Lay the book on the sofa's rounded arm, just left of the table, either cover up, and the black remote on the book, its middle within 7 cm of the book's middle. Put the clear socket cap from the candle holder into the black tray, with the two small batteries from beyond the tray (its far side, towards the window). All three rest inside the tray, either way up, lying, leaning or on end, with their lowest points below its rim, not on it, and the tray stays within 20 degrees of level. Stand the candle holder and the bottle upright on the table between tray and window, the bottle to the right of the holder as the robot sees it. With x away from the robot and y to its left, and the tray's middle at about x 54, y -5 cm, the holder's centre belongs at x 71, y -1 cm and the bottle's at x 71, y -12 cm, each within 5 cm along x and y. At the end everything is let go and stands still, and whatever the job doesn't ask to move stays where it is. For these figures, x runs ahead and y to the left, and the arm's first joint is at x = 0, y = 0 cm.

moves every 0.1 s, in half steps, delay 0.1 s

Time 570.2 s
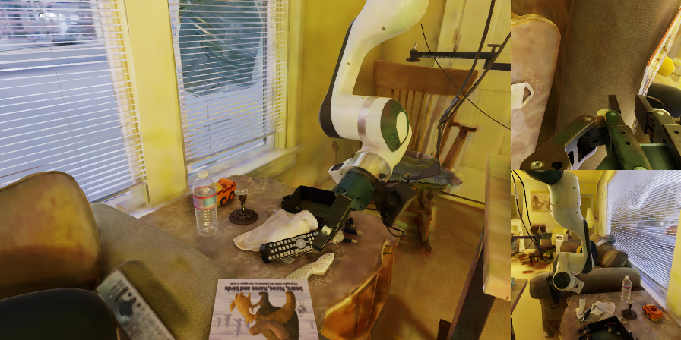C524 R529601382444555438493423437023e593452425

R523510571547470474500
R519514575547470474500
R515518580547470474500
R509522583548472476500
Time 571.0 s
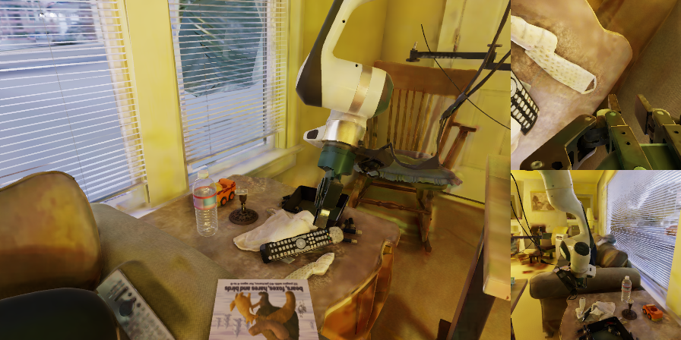C524 R533602401474586456504455411026e592443410

R500534596551474478538
R499536595551474478529
R497538597551474481520
R496544598551472481512
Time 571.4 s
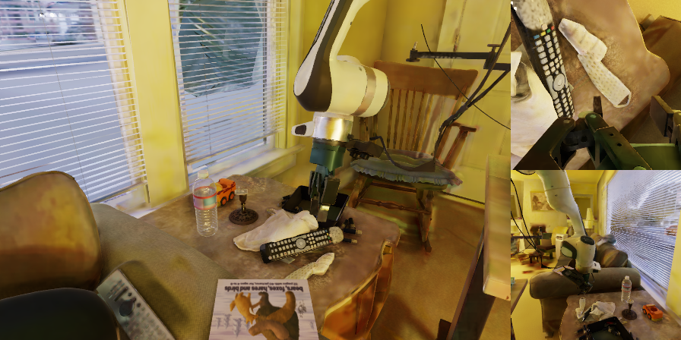C524 R534604412488596474513476404060e589444402

R498560589547476483500
R496572580540480485500
R496580568535482488500
R495572557526486491500
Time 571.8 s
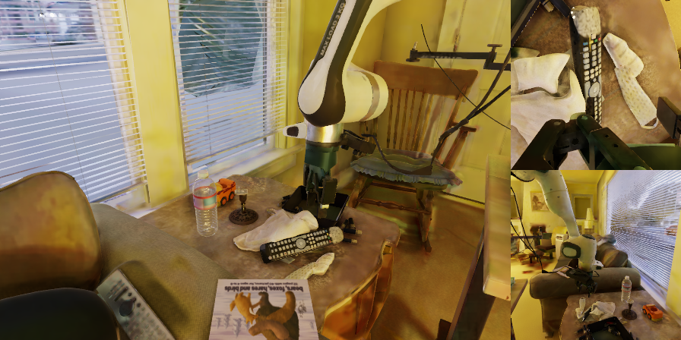C524 R535608420497599490522491403064e586447393

R493568547520490496500
R492562539515494498500
R494558534511496499500
R492554530510496498500
